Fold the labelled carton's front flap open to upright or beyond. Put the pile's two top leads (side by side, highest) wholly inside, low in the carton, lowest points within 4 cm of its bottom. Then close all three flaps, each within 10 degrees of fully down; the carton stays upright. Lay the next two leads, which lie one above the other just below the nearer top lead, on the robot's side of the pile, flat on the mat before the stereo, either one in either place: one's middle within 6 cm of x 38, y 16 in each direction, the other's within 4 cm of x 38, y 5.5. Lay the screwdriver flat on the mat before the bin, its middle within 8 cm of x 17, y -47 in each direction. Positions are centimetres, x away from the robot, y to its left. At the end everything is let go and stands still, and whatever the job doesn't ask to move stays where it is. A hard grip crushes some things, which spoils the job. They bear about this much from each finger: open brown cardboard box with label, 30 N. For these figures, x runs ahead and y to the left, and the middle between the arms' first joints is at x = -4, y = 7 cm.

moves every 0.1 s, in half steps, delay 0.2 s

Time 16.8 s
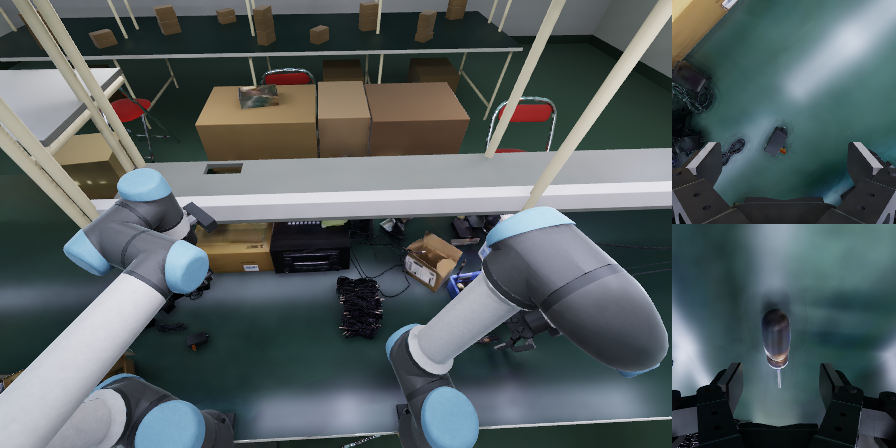C548 R617731339432573488517500401057 L409664355500600501578501437085

R479478501505498476508
R479478501505498476508
R480478502505498476500
R480480502505498479508
R477478502505498476508
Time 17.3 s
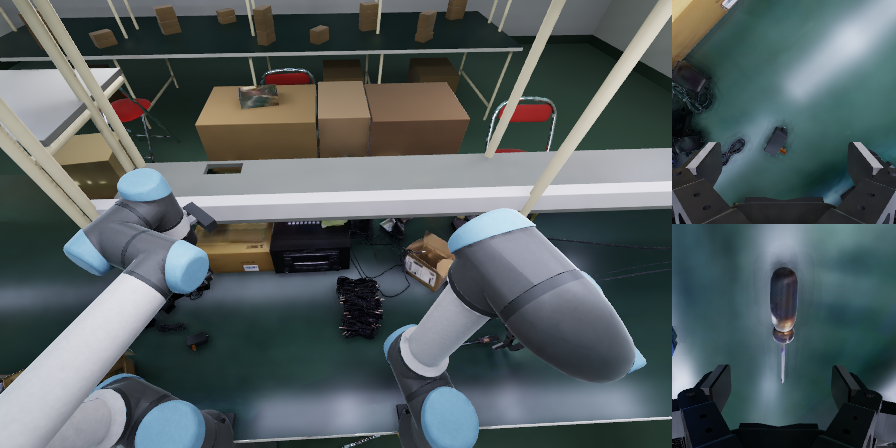C548 R612727339445583491518501402069 L409664355500600501578501437085

R476478501505498476508
R479478501503498477500
R479480501505496479508
R479480501505496476508
R476478501505498476508
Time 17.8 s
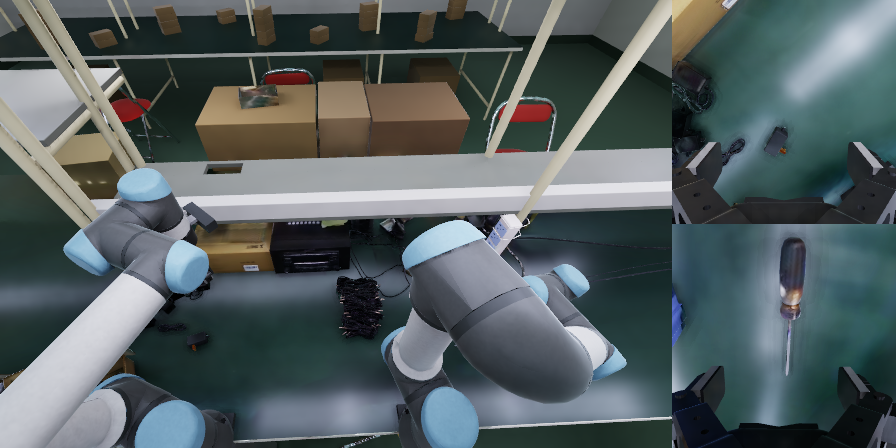C548 R607722340462592493520501402077 L409664355500600501578501437085

R479478501503498477500
R487486501503498486500
R497494500502498493500
hold
hold
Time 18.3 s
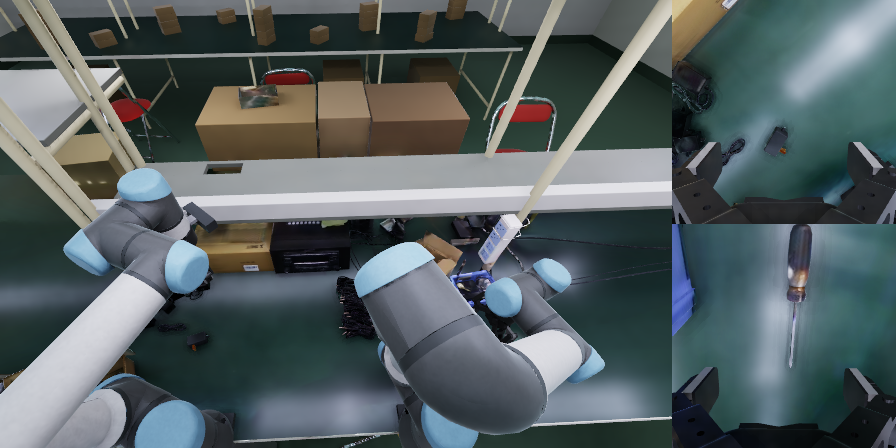C548 R602718340476597496522501402085 L409664355500600501578501437085

hold
R496484531504500499500
R476448600514500498500
R449414658524500499500
R442416648523500501500
R464454578513500502500
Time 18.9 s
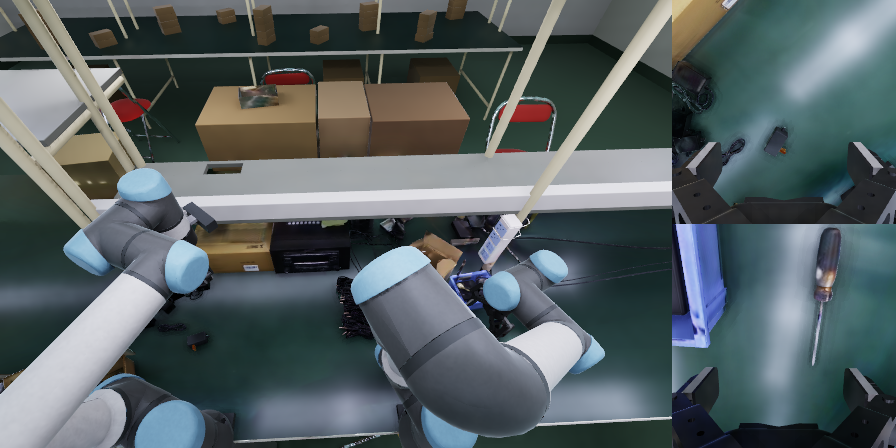C548 R601715346477597499522504403085 L409664355500600501578501437085

R490486521
R500500500
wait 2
R489492552509500497500
R458478647523500498500
R436474685527500499500
